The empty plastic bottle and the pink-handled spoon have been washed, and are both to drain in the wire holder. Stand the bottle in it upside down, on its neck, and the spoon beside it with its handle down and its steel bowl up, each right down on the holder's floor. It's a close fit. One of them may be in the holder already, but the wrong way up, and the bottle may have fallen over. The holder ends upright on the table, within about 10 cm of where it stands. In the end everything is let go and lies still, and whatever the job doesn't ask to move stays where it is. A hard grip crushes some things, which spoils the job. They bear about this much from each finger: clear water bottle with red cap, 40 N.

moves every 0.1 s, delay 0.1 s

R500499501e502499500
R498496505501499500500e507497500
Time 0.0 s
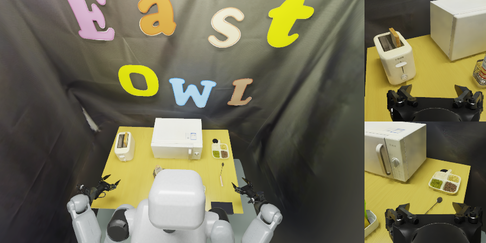C551 R602787343471556577593497537090e567772218 L379788348532558574591502459090e402767222

R496493510501497501500e515494500
R494490514501495501500e524490500
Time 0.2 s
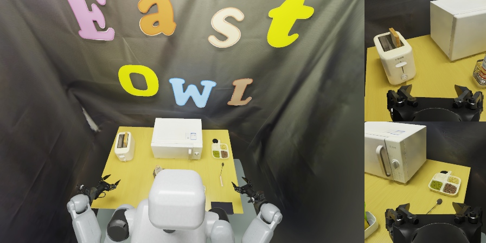C551 R601786344470555578592497538090e568771218 L379788348532558574591502459090e402767222

R493488518502494501500e531486500
R490487521501493502500e537482501
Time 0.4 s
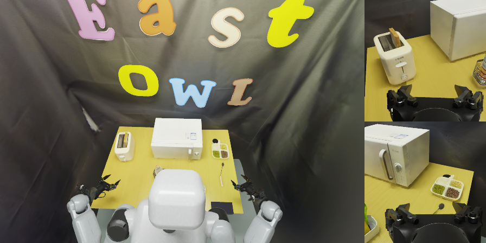C551 R600783348466554577591498541090e573769219 L379788348532558574591502459090e402767222

R486487523500491503500e543477504
R483486526500491504500e548472507
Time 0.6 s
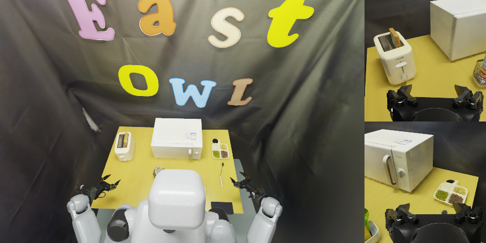C551 R597780352461552576589499546090e580766219 L379788348532558574591502459090e402767222

R481489526498491504500e550467509
R477493525496490505500e553462514
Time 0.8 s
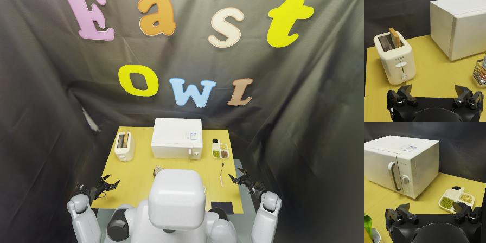C551 R593777358455549574586502551090e589760221 L379788348532558574591502459090e402767222

R475497525494491506500e554458519
R474502524491492506500e552454525
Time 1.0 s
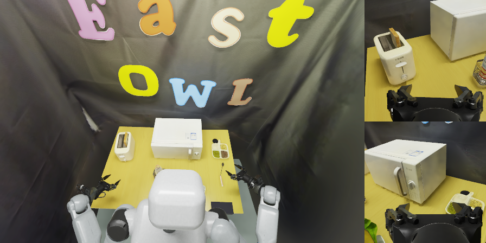C551 R588774363448548570583508556090e599753224 L379788348532558574591502459090e402767222

R473508521488492505500e551450531
R473515520486493505500e548446537
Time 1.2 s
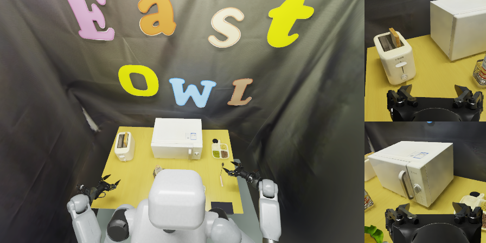C551 R583774368442550565579515559090e609744229 L379788348532558574591502459090e402767222

R475522517484495504500e543444543
R478530513481497503500e536443548
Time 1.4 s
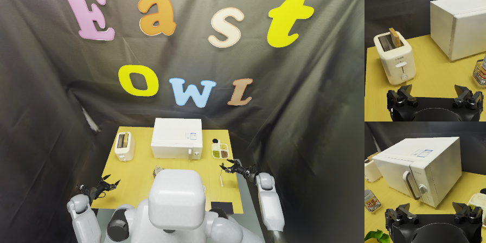C551 R578777372438552558576525560090e618734236 L379788348532558574591502459090e402767222

R480535510480499501500e530442553
R485541506478500499500e523443558
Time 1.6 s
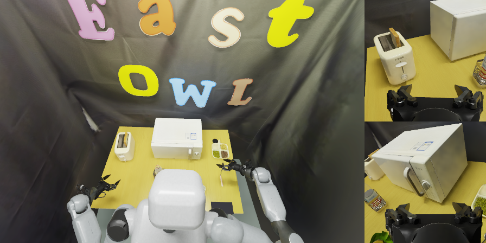C551 R573782375436557551575534556090e624723246 L379788348532558574591502459090e402767222

R488546501477501496500e516445563
R495548499477502494500e508448565
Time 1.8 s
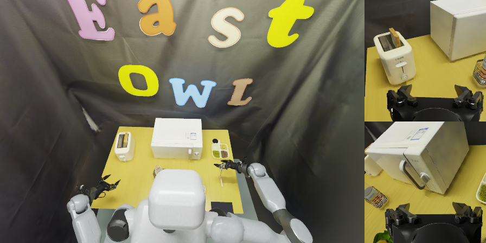C551 R570789377436564543576542549090e628712257 L379788348532558574591502459090e402767222

R499550494477502492500e500451568
R506550491478504490500e493455568
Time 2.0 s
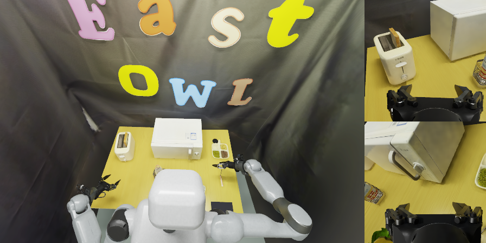C551 R569798377440572534579547540090e629703269 L379788348532558574591502459090e402767222

R511546490479504488500e486459566
R515540491481504486500e481465564
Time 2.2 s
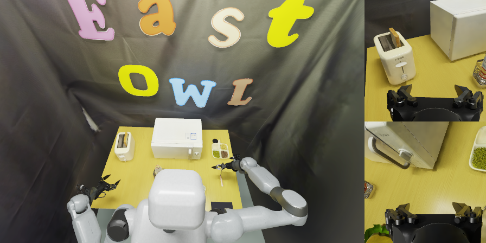C551 R571808375446580525583547529090e627694282 L379788348532558574591502459090e402767222

R518539489482504485500e476470562
R521535487484503485500e473475557
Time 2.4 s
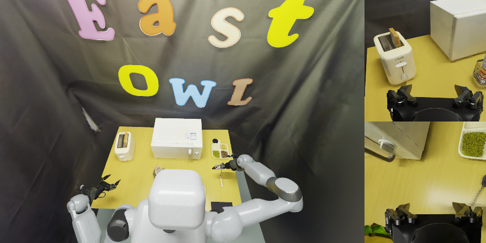C551 R574816374455588517588542520090e623688294 L379788348532558574591502459090e402767222

R523529489486503485500e471479553
R522524490488503486500e470483547
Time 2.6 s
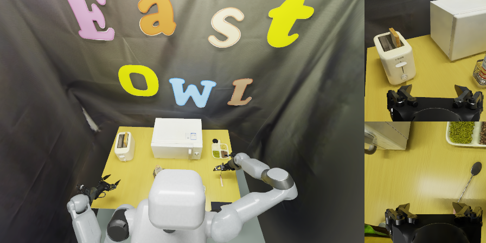C551 R578822372464593509593535513090e618683304 L379788348532558574591502459090e402767222

R521519492489502487500e470487542
R519514493491502488500e472490536
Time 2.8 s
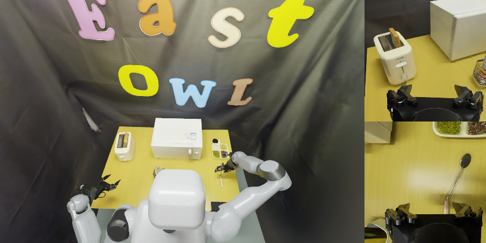C551 R582826370472596502596527508090e612680313 L379788348532558574591502459090e402767222

R517510496493501489500e475493529
R513508497495501491500e479495523
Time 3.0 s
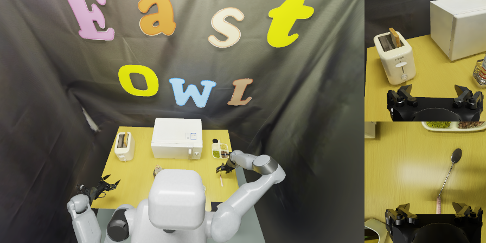C551 R586829369480598497598520505090e607678319 L379788348532558574591502459090e402767222

R510506498496501493500e484497516
R506504498498500496500e491499510
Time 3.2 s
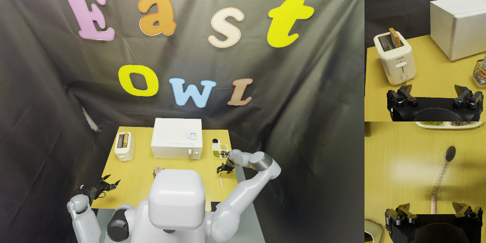C551 R588830369485599494599515503090e603677323 L379788348532558574591502459090e402767222

R503502499e496499504
R502501499
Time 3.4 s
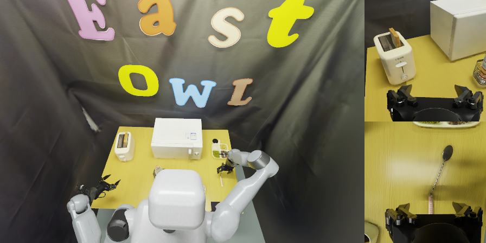C551 R589830369488599493599512503090e602677325 L379788348532558574591502459090e402767222

hold
hold
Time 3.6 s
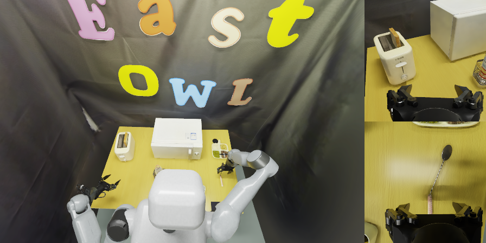C551 R589830368488599493599512503090e602677325 L379788348532558574591502459090e402767222

hold
R499504500500500500492 L510503500503501498500
R499508500500500500492 L520505500505501497500
R498511499499500500484e484502517 L526507500506501496500e517498486
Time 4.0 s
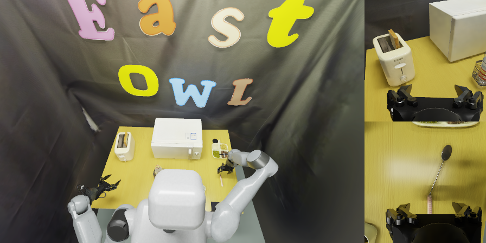C551 R589831368488599493599512503086e601678325 L381789348533556576591502458090e404768221

R497513500499499500484e480502520 L526505500506502496500e513494484
R500513499499498499484 L525509497505502496500
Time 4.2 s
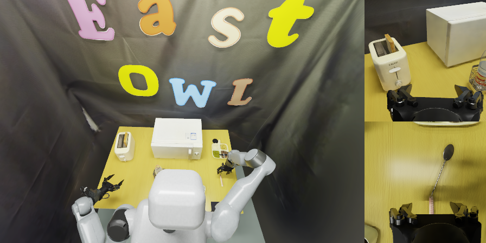C551 R588834369487599493599513502076e599678328 L386789349536551578591502458090e408768219

R499513498500499499484 L525508499506502496500
R499513498500500500484 L526507500506501495500
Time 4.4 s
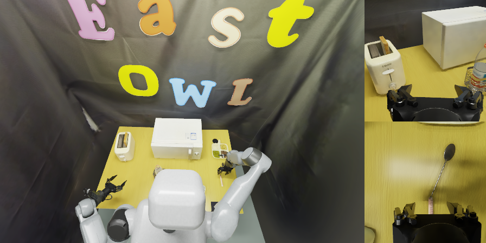C551 R589836369488599493599512504065e596679331 L391791348538547580590501456090e412768217

R498512499500500500484e489506512 L525506501506501495500e512495489
R498511500500500500484e487506512 L526506501506502496500e507491487
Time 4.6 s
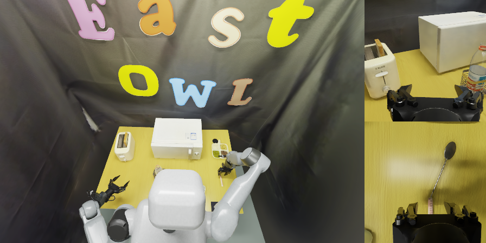C551 R588839368488599493599513503054e596681332 L396792348540542581590500456090e416768216

R500510498499499499484 L526509499505502496500
R500509499499500500484 L525509500505501495500
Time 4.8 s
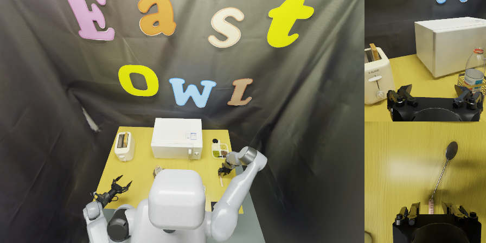C551 R588841368488599493599512504044e593682334 L401793349542538583589501454090e418767213

R499508500500500500487 L524509500506501495500e505492490
R498506500500500500492 L524508501506502496500e497488488
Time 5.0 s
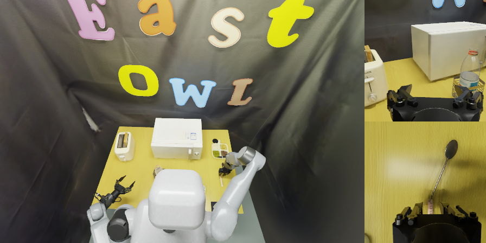C551 R588842368488599493599512503033e593683335 L406794349544532584589500454090e421767212

R498505500 L526511498505502496500
R499503500 L525509500505502496500
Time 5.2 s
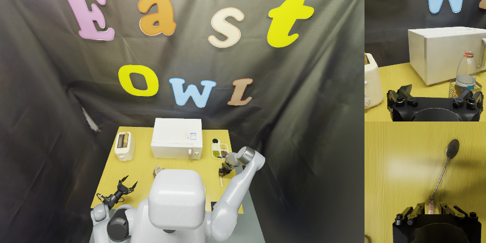C551 R588843368488599493599512503028e593684335 L411796349546527585588500453090e421765210

R499502500 L525509501505501495500e495492494
R499502500500500500492e494500504 L524508502506501496500e487490493
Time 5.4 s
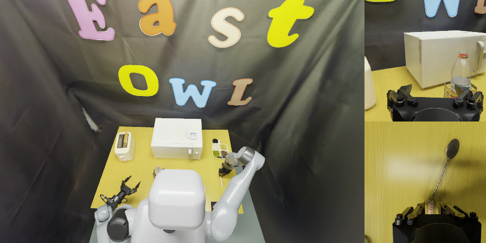C551 R588844368488599493599512503028e592684335 L416797350547522585588499452090e422764209

R499502500500500500492e494500504 L526512499505503496500
R499502500500499500484 L525510501505502495500
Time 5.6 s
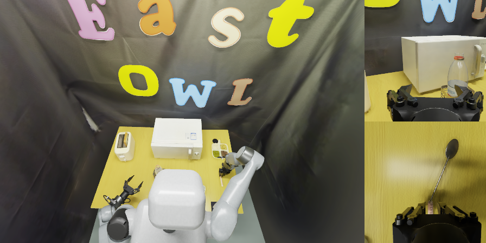C551 R588844368488599493599512503023e592684336 L421799350548517586587500451090e421763208

R498501499500500500486 L524509502505501495500e492499501
R499500499500500500489 L525509502506502496500e485496501
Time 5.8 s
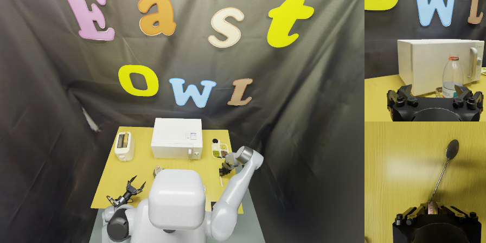C551 R588844368488599493599512504013e591684336 L425800351550512586587499450090e421763209

R500500500500500500492 L525511501505503496500
R500500500500500500493 L524511503505502495500
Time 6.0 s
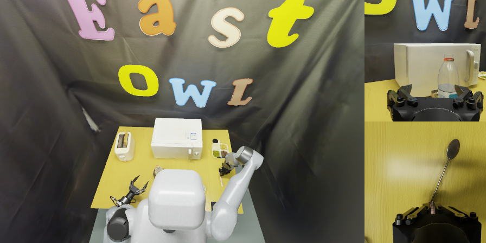C551 R588844368488599493599512503009e591685336 L430801351551507586586499449090e419763209

R500500500500500500495 L524510505506501495500e490505508
R501496500 L524511506505501496500e484504510
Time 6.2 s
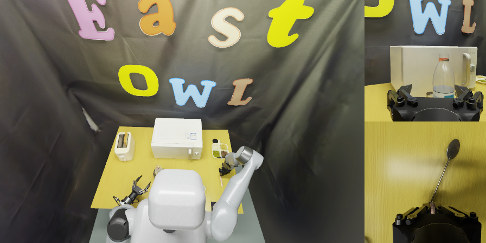C551 R587844368488599493599512504009e591684336 L435803352552501585585499448090e419765211

R500493500 L524512505505503496500
R500487501 L521510507505502496500
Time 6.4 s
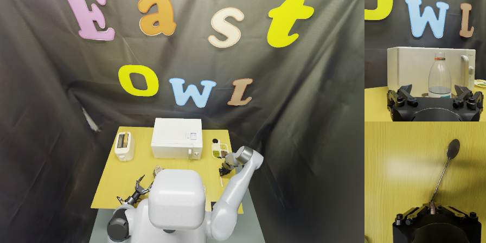C551 R587844368488599493599512504009e591684336 L440805353553496585585499447090e416766213

R501484501 L517510508504501497500
R502485502 L514508507503501497500e493507512
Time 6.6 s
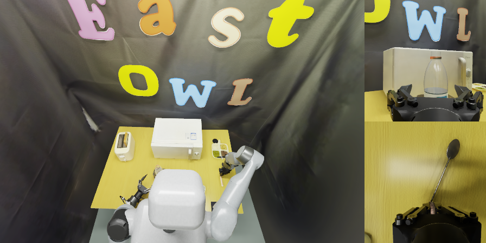C551 R587841368488599493599512504009e591682335 L443806355554492584584499446090e417768216

R502487502 L509505505502501498500e487503509
R501489501 L505505503
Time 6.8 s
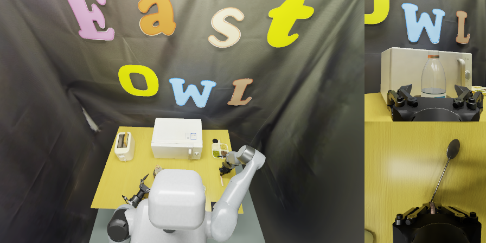C551 R587839368488599493599512504009e591680335 L446808356554489583584499445090e416770218

R501490501 L503503502501500499500
R502492500 L502502502
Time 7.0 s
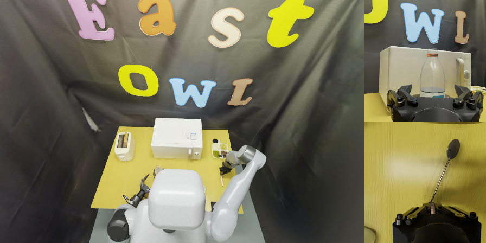C551 R587837368488599493599512504009e591678334 L446808357555488583583499445090e415770219

R502493501 L502502502e494500504
R502493500 L503501502e492500504
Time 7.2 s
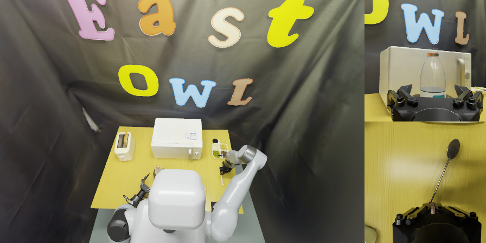C551 R587835368488599493599512504009e592677333 L447809357554488583584498445090e414771219

R501493501 L502501501501501500500
R502494501 L502501501
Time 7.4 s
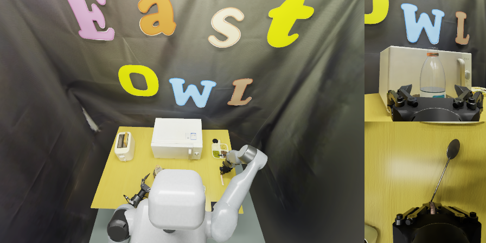C551 R587834368488599493599512504009e592676333 L447809358554487583584499445090e413770220

R502495501 L501502501
R502497500
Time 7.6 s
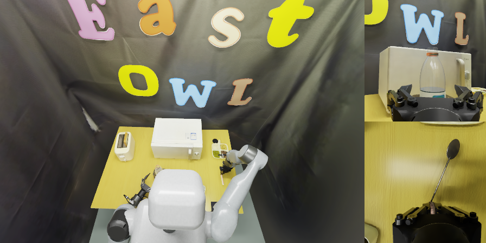C551 R587833368488599493599512504009e592675333 L447809358554487583583499445090e413771220

hold
hold
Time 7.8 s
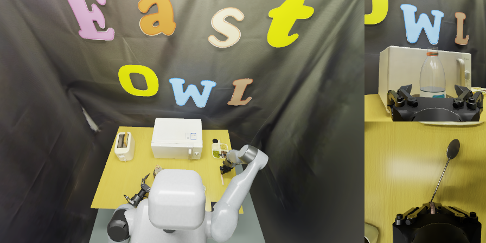C551 R587833368488599493599512504009e592675332 L447809358555487583583499445090e413771220

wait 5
R492494501504497504492 L504501506
R484488501507494507492 L508502512
R479485501509493510492 L511503517
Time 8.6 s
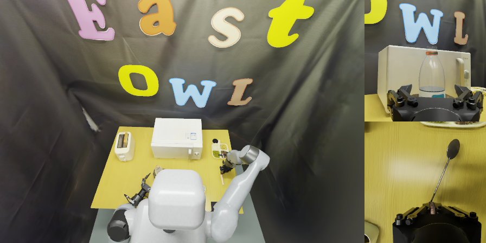C551 R586831369485599496599515508009e593674331 L448809359555487582583499444090e413772222

R479485502509493510492 L512504517
R480485501509493510492 L511504517
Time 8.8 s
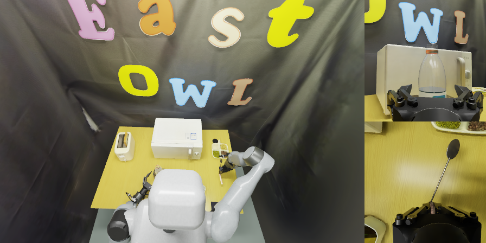C551 R582829369479598501597521514009e597672327 L451810363555487582583499444090e414774224

R479484501509493509492e525498472 L511503516e498507514
R479484501509494509492e528502469 L509503514e495505512
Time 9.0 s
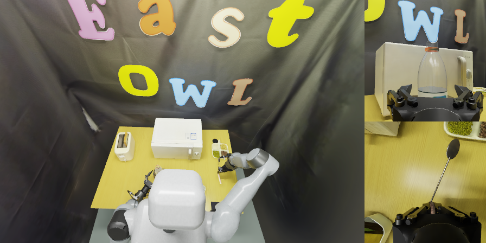C551 R578826369473596505594526521009e600670323 L453811366555487583583499445090e415776227

R477483504509494511492 L509504511
R477483504509493511492 L506503509
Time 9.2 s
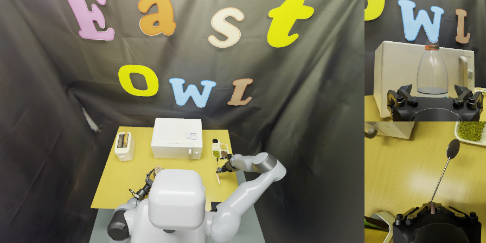C551 R574823369466594509591530528009e605671317 L455811369555487583583499445090e414777229

R480484503509493510492e521507474 L504502507
R480485501509494510492e522510472 L502501504e494500504
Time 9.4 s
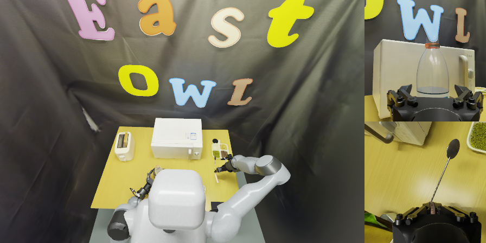C551 R570820369459590513587534535009e609671313 L456812370555487582583499444090e414777230

R478484503510494510492 L501501502e492499503
R478483503509493510492 L501501501500500500492
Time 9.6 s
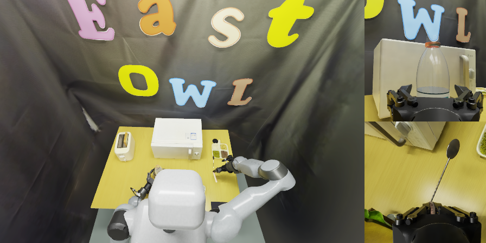C551 R566817369453587516583538541009e613673308 L456812371555487583583499445090e413778231

R479483502509493510492e515512479 L500500501500500499492
R480485502509493509492e516515478 L499500501500500499484
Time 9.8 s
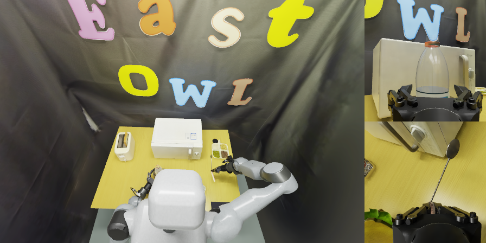C551 R561814370446582518578540548009e615674305 L456812371555487583583499444086e412777231

R478484503509494510492 L500500500500500500484
R478483503509493510492 L500500500500500500484
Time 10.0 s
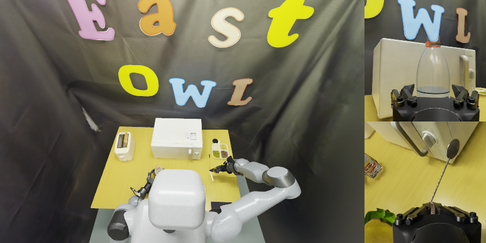C551 R558811370440577521572542555009e618677301 L456812371555486582583499444076e412778232

R480485501509493510492 L500499500500500500484e494498500
R481486501509493510492 L500500500500500500484e493498500
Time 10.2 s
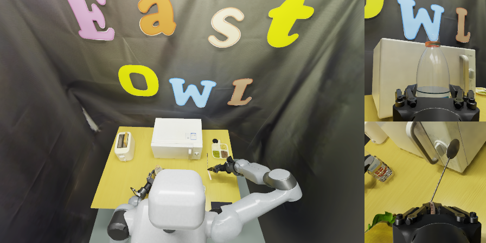C551 R553807370433571522566543562009e619679299 L456812371555487583583499444066e412778232

R482487501508493509492 L500500499500500500484
R482487501508493509492 L500497500500499500492
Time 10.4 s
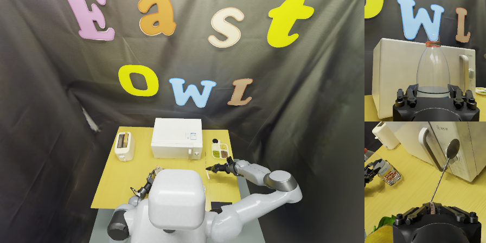C551 R549804370427565523560543568009e620681298 L456812371555487582583499444063e411777232

R481486501509493509492e503513500 L500493500500499500492
R482487500509493509492 L500485500500500500492
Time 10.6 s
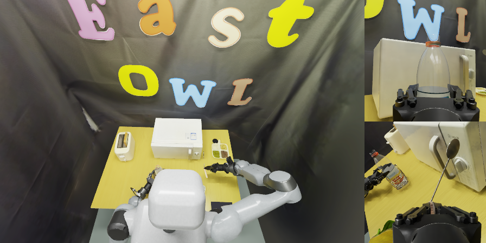C551 R545800371422559523553542573009e621683298 L456812371555487583583499445063e411777231

R481487501508493509492 L499480501
R482488501508493509492 L498471501
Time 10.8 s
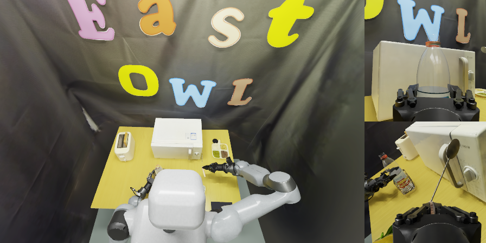C551 R541797371417552522546541579009e621685299 L457809371555487583583498444063e411776230

R481487500508492509492 L498466501
R483489500507493508492 L499464500
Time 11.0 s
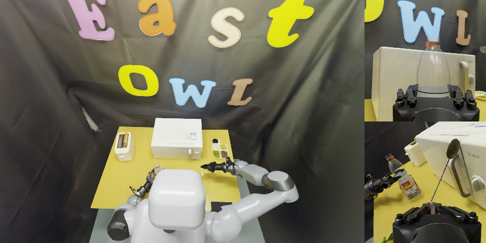C551 R537794371413545521539539583009e621687300 L457803371555487583583498445063e410775228

R485491501506494507492 L500467500
R488494500505495505492 L500472500
